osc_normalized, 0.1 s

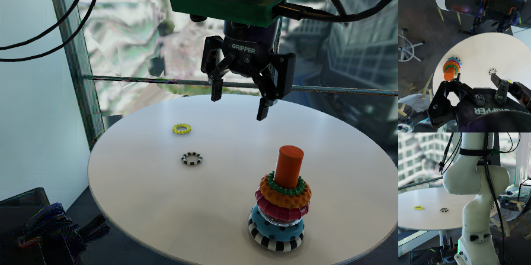R 485 -167 253, -2 8 -100, -14 99 8, 88. Camera 191 -426 417, 56 68 -47, 77 -63 0

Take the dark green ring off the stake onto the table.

[0.035, -0.073, -0.028, -0.015, -0.007, 0.001, -1.00]
